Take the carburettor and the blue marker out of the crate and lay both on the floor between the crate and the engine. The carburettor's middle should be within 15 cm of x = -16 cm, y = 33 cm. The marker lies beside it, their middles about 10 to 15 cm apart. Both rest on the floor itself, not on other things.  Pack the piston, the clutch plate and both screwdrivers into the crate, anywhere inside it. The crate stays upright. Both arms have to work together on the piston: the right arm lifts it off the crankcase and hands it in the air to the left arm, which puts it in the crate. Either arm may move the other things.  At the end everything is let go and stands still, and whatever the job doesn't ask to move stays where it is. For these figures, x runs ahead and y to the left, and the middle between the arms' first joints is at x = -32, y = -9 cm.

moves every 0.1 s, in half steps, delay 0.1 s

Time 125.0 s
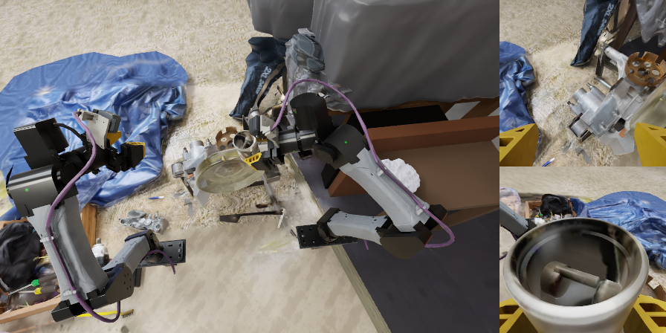C562 R489631332408539499495492600055 L419625339541552574587501451071

R437526448495464460490 L598450440516558500505
R442538457494468458490 L593452434514556499500
R447546463493472457490 L589456429513556497500
R473538473495480468490 L586458425515556496500
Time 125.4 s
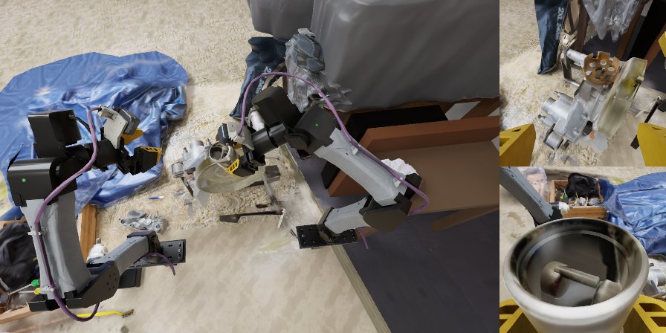C562 R477634326418554482477498597055 L434622335561553559570499428075

R494524479499488480490 L583458422513556494500
R510510484500492490490 L556462433516542495500
R510498484502492496490 L549462437516536495500
R506494485502492499490 L543464439515532493500
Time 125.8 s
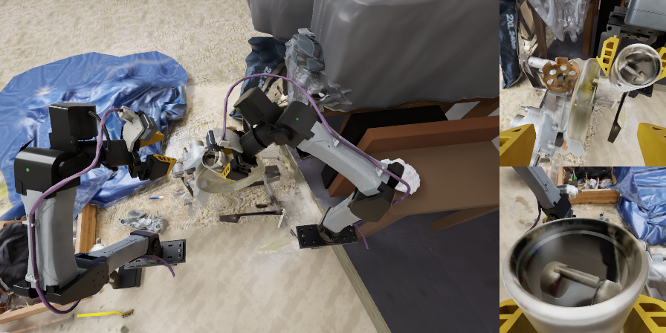C562 R474638325425562477473504596055 L446621329574554540550496413075

R504494486502492499490 L546464436515534493500
R503494487502494499490 L531464446516524492500
R500498490 L523466455516518492505
R499502493 L520468461516514492505
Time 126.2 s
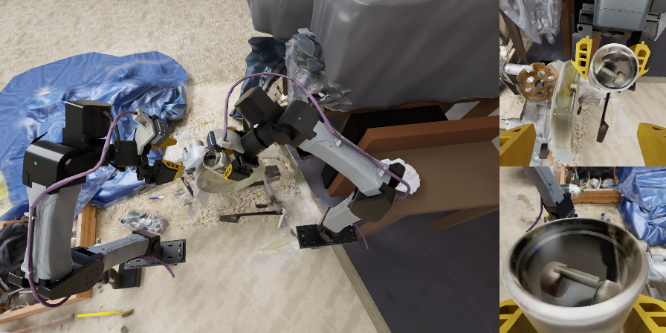C562 R475637323426562476471502596055 L453621324579555528536495407076

R497504497 L519468466515510490500
R496506501 L517470473515506490500
R496504501 L515470480517504489500
L512472483517504489500
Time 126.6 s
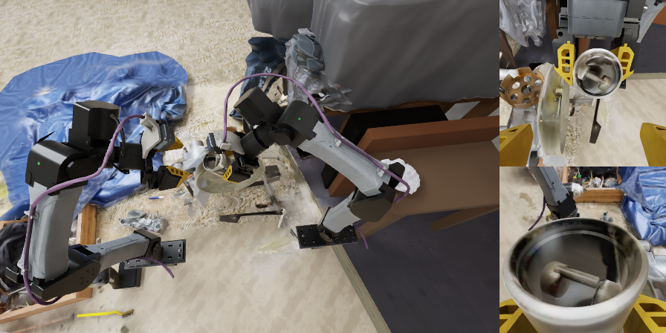C562 R475637323426563475470503595055 L457621321581555522529494405080

L512474483517504489500
L509472482517502489500
L504470483517500489500
L499466486517498489500
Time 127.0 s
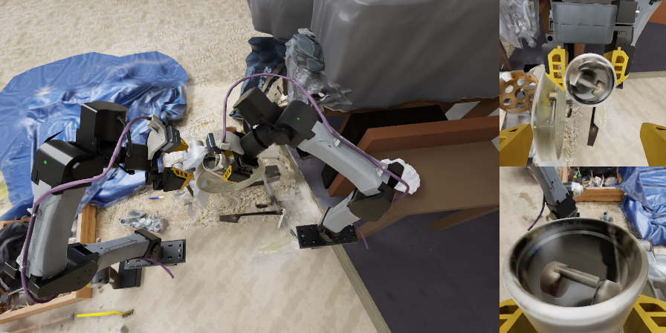C562 R475638323427563475470503595055 L460622320581555519527494404080

L494466487517498489500
L495466484517500489500
L495466484517500489500
L495468484517500489500
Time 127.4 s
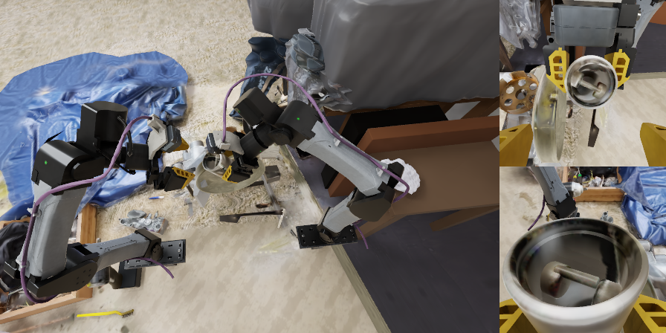C562 R475638323427563475470503595055 L460622321581555520528495404080

L496476485514500491500
L499488493507500496500
hold
L502506509
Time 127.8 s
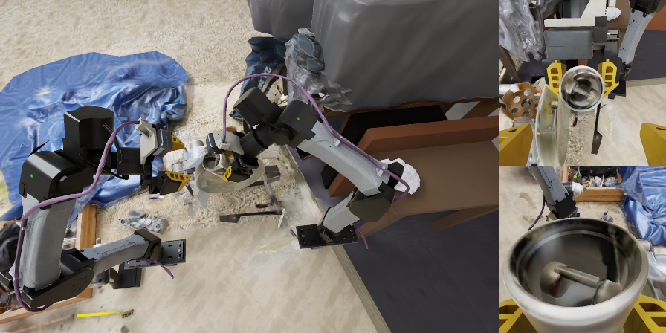C562 R475638323427563475470503595055 L459617318584549524527501404080

L501506507
L501504504
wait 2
L508506504
L516512507
L526518510500502500500
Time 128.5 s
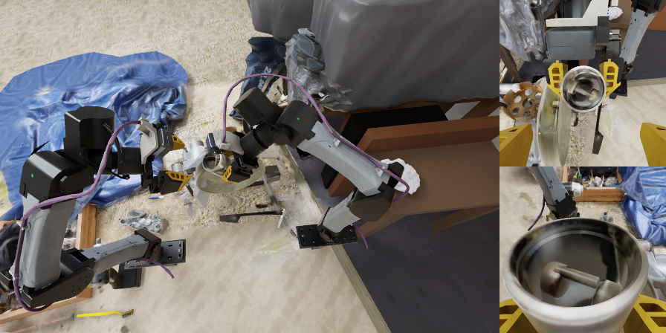C562 R475638323427563475470503595055 L459618318583550524527501404080

L530518514
L535516518
L538514521
L541512521
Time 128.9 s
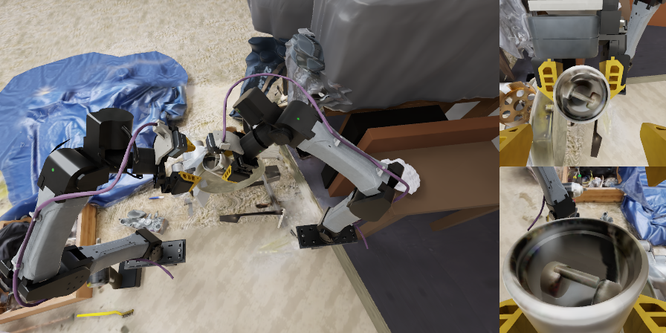C562 R475637323426563475470503595055 L464623320583552521525499403080

L538508521503496495500
L531504519503496495500
L525502518503496495500
L523498515503496495500
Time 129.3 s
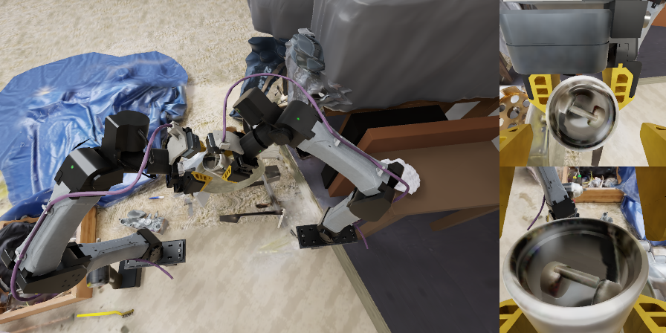C562 R475637323426563475470503595055 L470626322583551521525499403080

L522500511
L520502509
L516500510
L516500510
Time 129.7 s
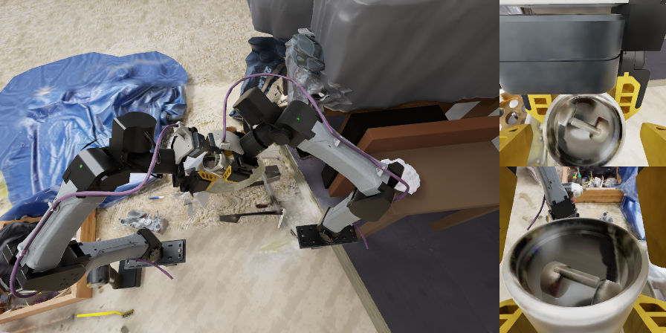C562 R475637323426563475470503595055 L473627323584550522526499403080

L518502509
L515502506
L509500505
L507496505
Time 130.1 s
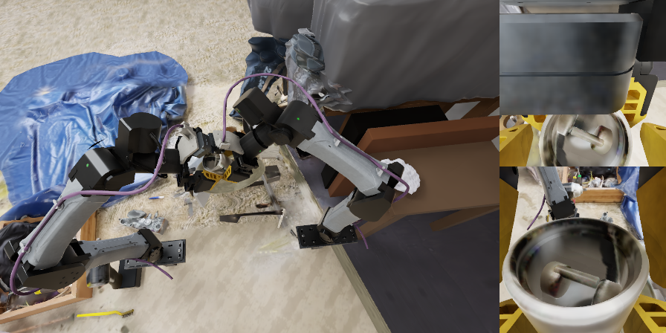C562 R475637323426563475470503595055 L475628323583550522526499404080

L505496503
L504498502
L504498502
L504498502
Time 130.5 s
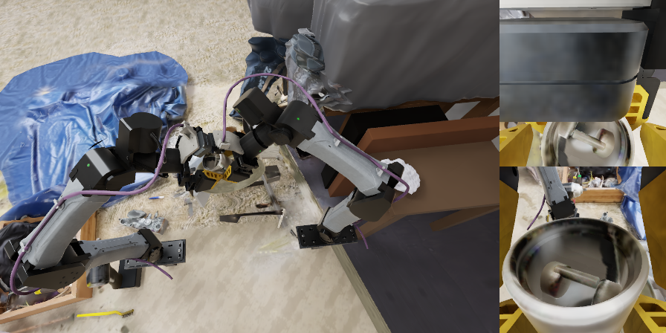C562 R475637323426563475470503595055 L475628324584550523527500404080

L501498502500500500460
L501498502500500500460
L500498500500500500460
L500498500500500500460
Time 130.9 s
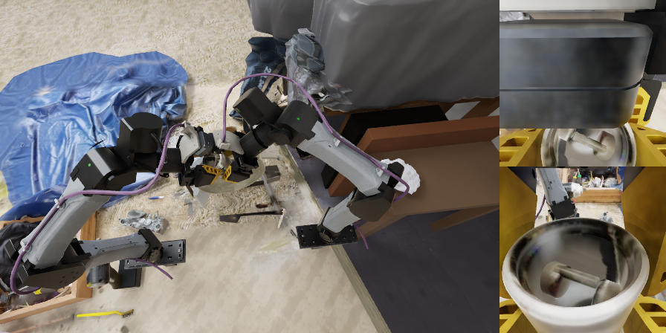C562 R475637323426563475470503595055 L475628324584550523527500404055

L500498500500500500460
L500498500500500500460
hold
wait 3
R500500500500500500530
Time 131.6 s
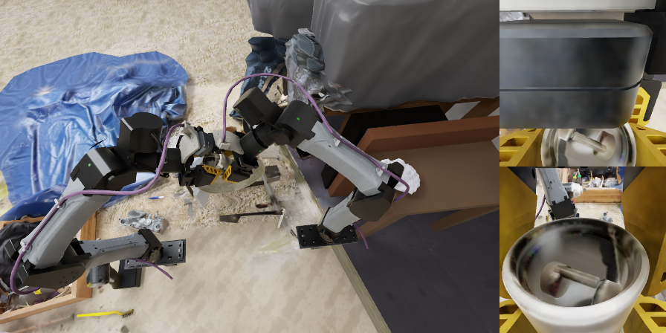C562 R475637323426563475470503595055 L475628324584550523527500404055

R500500500500500500530
R500500500500500500526
R503502497 L497492497
R503504497 L495488494
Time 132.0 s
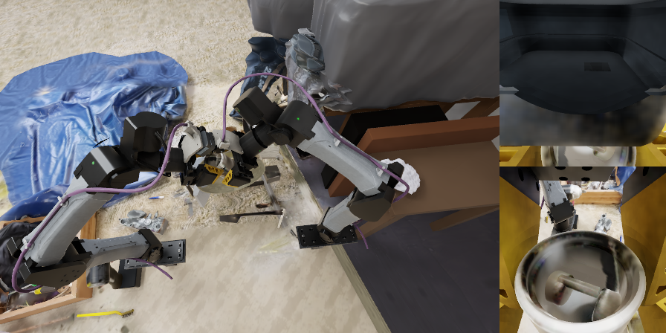C562 R474637323426562476470502595083 L476629325583551523527499404055

R504504499 L495488494
R518492503 L481480492
R532480507 L466472489503500497490
R556468511500504500500 L442464493503494497490
R577458515501508502500 L423458498503488497490
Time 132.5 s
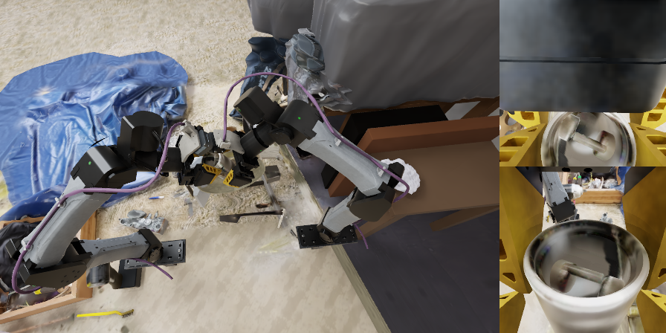C562 R475636323426562476471502596083 L473628325582552524529498404055

R593468512505518503500 L417468509502480499490
R605472502508526506500 L419480517498474501490
R610480495509532508500 L426496527496470501490
R607494501509540505500 L431502536494466502490
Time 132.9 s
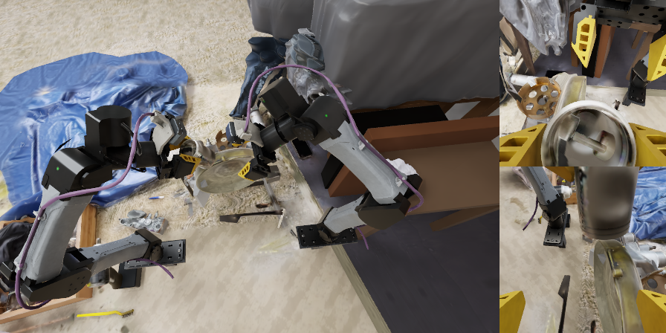C562 R488631326422560484480499598083 L460623329578550538545498411055

R587502511508542504500 L431504539494462502490
R571508517507540502500 L428502538496460501490
R542506523506530501500 L421502539496454501490
R520502525504522499500 L415502538494452499490
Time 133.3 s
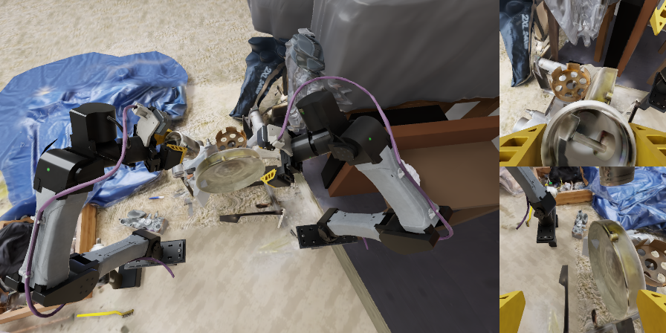C562 R502630323418557499496496600083 L449624336568553552562496422055

R507502525503514497500 L414504534494450499490
R503504523503512497500 L412506531494450499490
R503502523503510497500 L411508527494450499490
R503504523503510497500 L408510524494448499490
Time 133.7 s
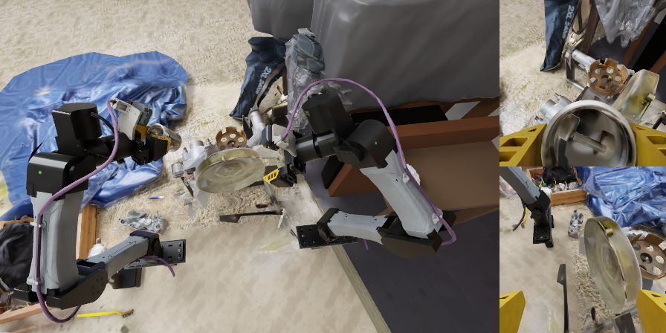C562 R503630324418557502500496600083 L435624342552554566581494441055

R502504519503508497500 L408516521493448498490
R502502512 L406520518492448496490
R499502506 L405526513490448498490
L406532512489448496490
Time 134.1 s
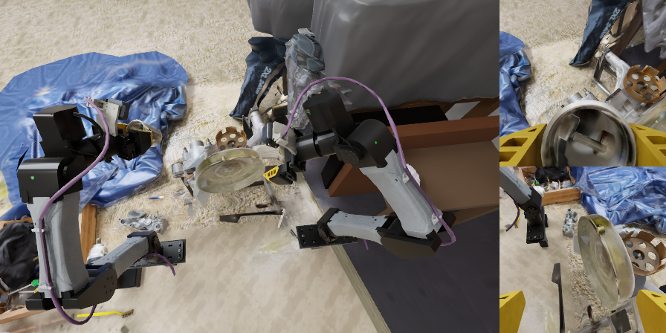C562 R504630326418557506503494600083 L421624345533555577593493465055

L408538508489448496490
L406538505489448496490
L403536502492448496490
L402534500493448498490
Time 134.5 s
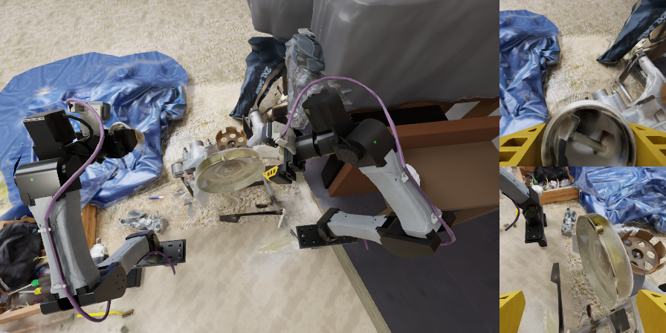C562 R504631327419558506504494600083 L407628346513558580599490491055

L404536496495450497490
L405532495496450498490
L404532493499450498490
L406530492499452498490
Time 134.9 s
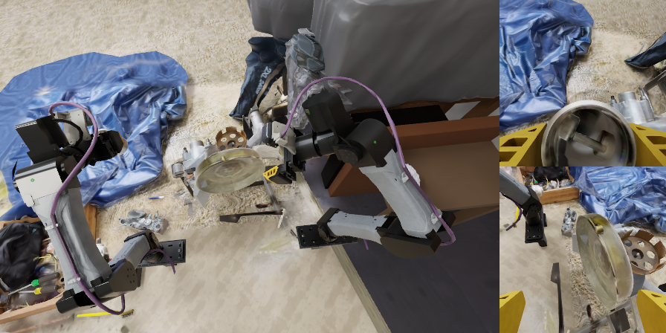C562 R504631327419558506504494600083 L393634344494563578598488518055

L406534489499452498490
L407534488500452500490
L408538485500452500490
L408538482500452500490
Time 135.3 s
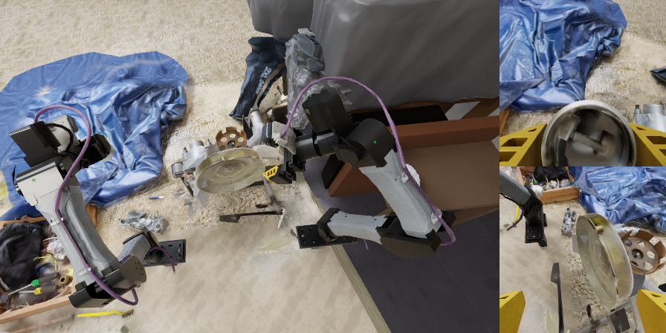C562 R504631327419558506504494600083 L380640341478566572590486540055

L408538480501454502490
L410538478501454502490
L411544477500456500490
L413544476501456502490
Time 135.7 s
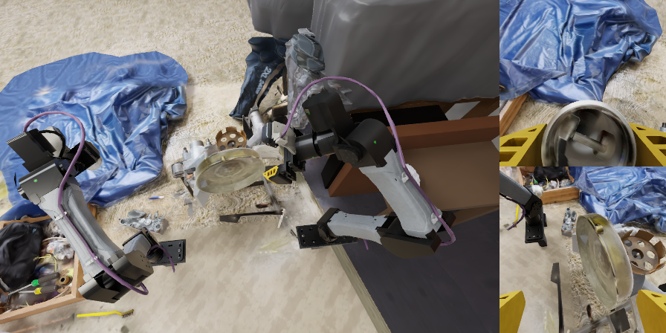C562 R504631327419558506504494600083 L368647338464568564578485560055

L412550474498458501490
L412554474498458501490
L413554476497460500490
L413556476497460500490
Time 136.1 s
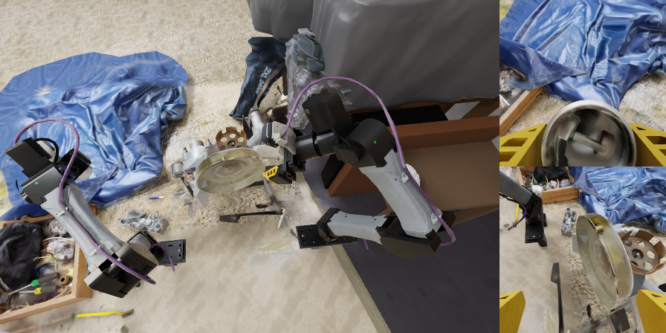C562 R504631327419558506504494600083 L358655333454570554565485575055

L412558471497460500490
L415558469498460501490
L417560465497460500490
L418560463496462501490
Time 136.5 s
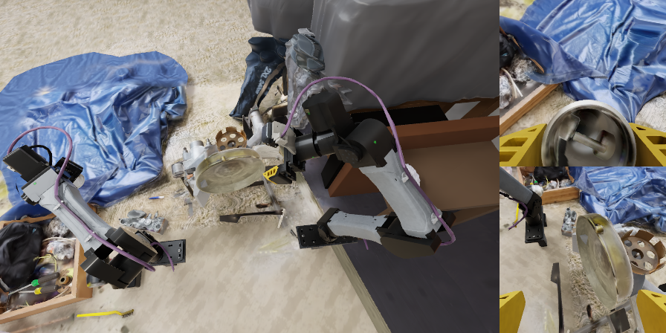C562 R504631327419558506504494600083 L347664329447573543549485586055

L420560462496462501490
L421564461496462501490
L422566458496462501490
L425564458496464501490
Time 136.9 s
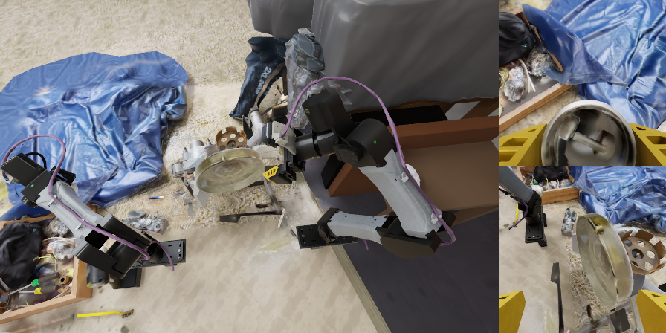C562 R504631327419558506504494600083 L337673324443575532534486593055

L426566457496464501490
L428566456496464501490
L429570455493464501490
L431572453493464501490
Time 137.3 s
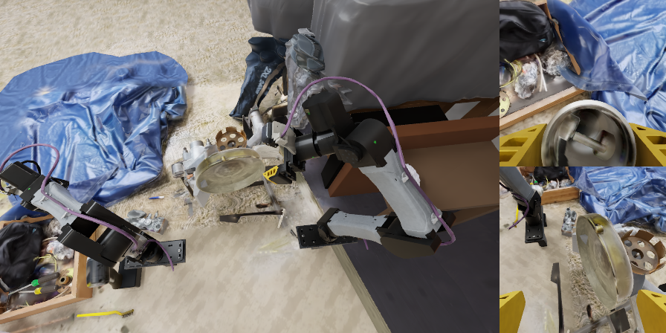C562 R504631327419558506504494600083 L328683319441578522519487597055

L434574454493466501490
L436574454492466499490
L436576457492468499490
L439576460492468499490
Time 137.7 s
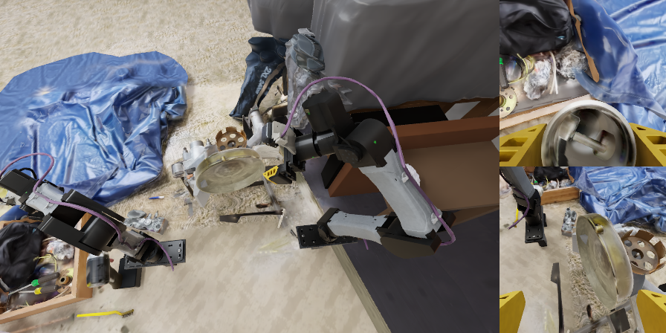C562 R504631327419558506504494600083 L319693315441580511505490599055

L437576464492470499490
L437572467490470500490
L432566473490472500490
L428558479490474503490
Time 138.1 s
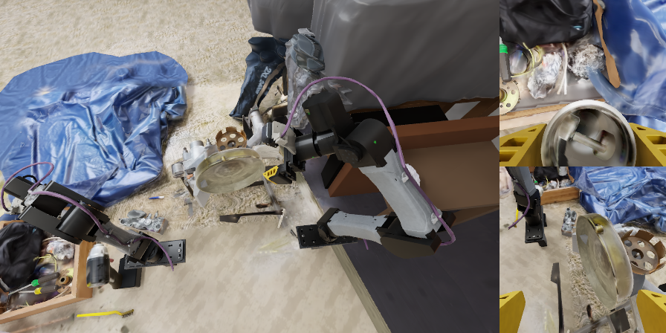C562 R504631327419558506504494600083 L312708312445584501493494600055

L430556485491476505490
L439562485491478505490
L450568484490480503490
L460572483490484503490
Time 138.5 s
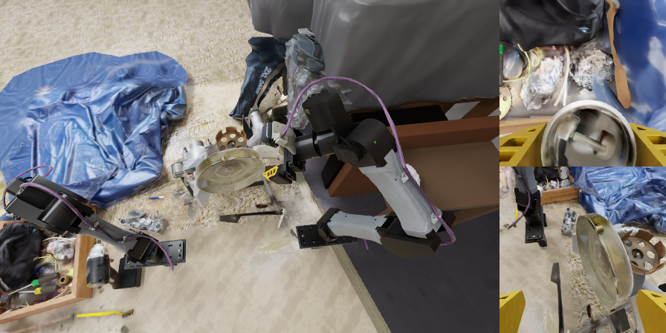C562 R504631327419558506504494600083 L304718313447584495485497599055

L469570484491486505490
L473570483491488505490
L477568485492490506490
L483568486494492505490
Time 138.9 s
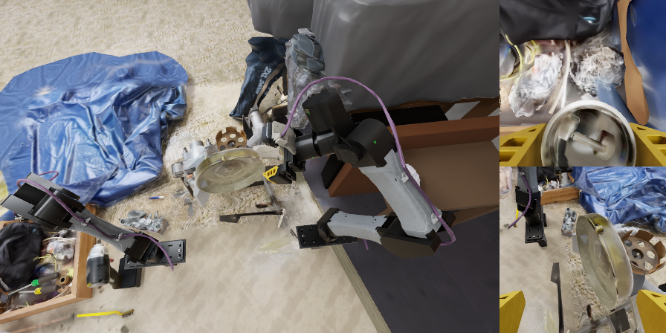C562 R504631327419558506504494600083 L301730313448585491481499598055

L487568485494494505490
L492566484494494505490
L496554483493494504490
L501552479491494502490
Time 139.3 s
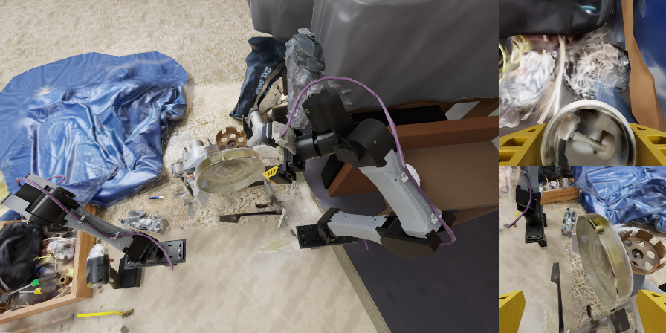C562 R504631327419558506504494600083 L299738313446584491481498598055

L505550478493494501490
L507552476492494499490
L511550476492494499490
L513542474490494498490
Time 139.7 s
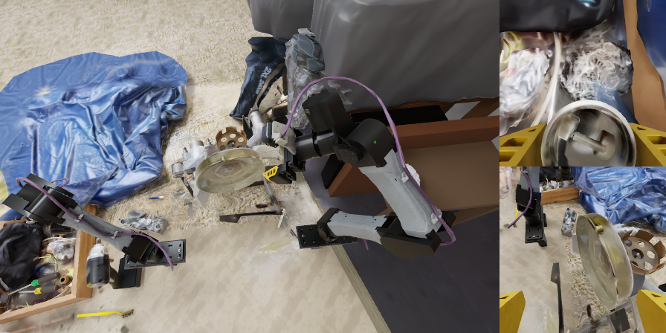C562 R504631327419558506504494600083 L298743314445583492481497598055

L513538474490494498490
L515540475490494498490
L515544475490494498490
L515548475492494496490
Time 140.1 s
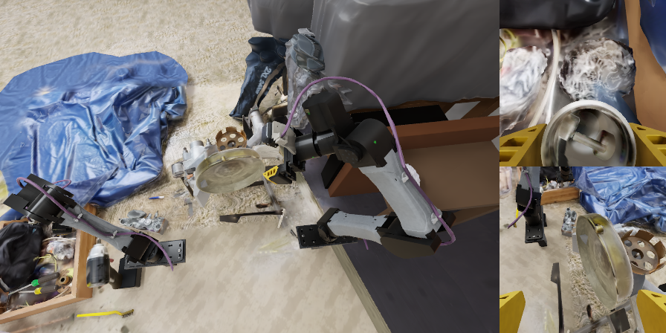C562 R504631327419558506504494600083 L297745314444583492480497598055

L517548473491494495490
L518546475491494495490
L518546475491494495490
L520544474491494495490
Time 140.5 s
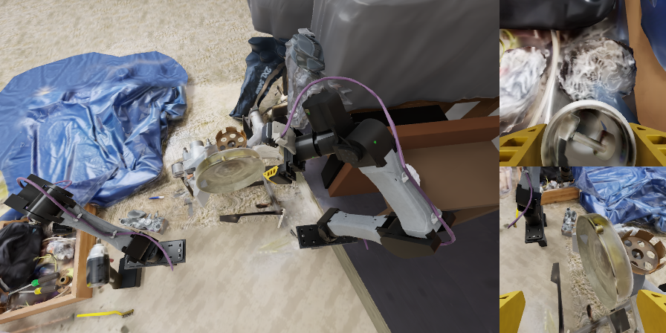C562 R504631327419558506504494600083 L297746314444582491480497598055

L520544474491494495490
L520542474492494494490
L521542475491494492490
L523538474491496492514
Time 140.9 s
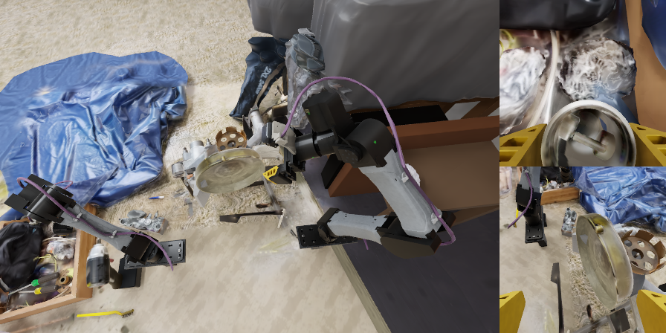C562 R504631327419558506504494600083 L296746314443582491480496598055

L523536474491496492514
L523536474491496492513
L522526477492496491500
L513508484495498494500
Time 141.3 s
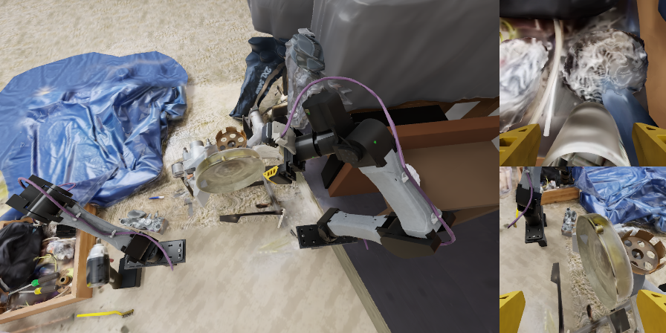C562 R504631327419558506504494600083 L298750312445583489479499598067

L505500491
L505500493
L506500495
L506500495
L506500495
L506500498
L506500498
L506500498
L506498498
L503498497
L503498497
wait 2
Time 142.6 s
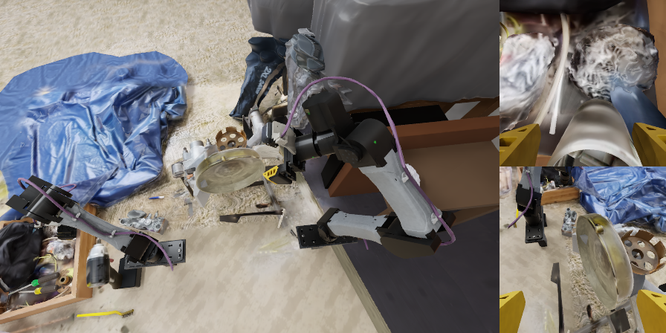C562 R504631327419558506504494600083 L299751311445583487478500598068

hold
hold
hold
hold
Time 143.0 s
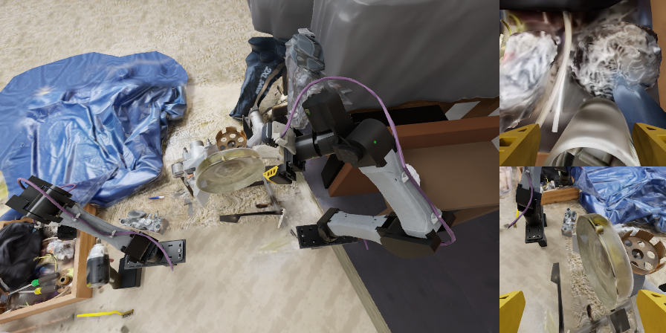C562 R504631327419558506504494600083 L299751311446583487478501597068

hold
L498498504
L498476504
L497454503
L498428504
L494410508502500506500
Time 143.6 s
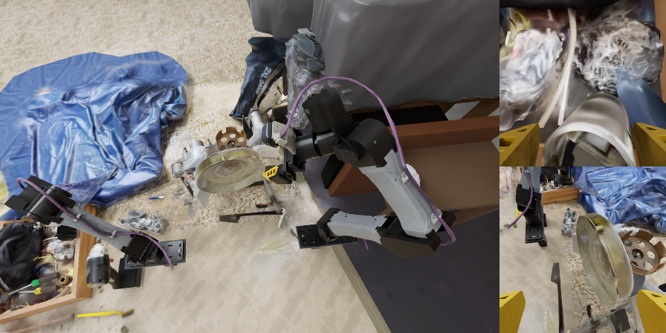C562 R504631327419558506504494600083 L301749310449585486478503597068

L495400512504500507500
L501400514504500507500
L510406515
L517410517
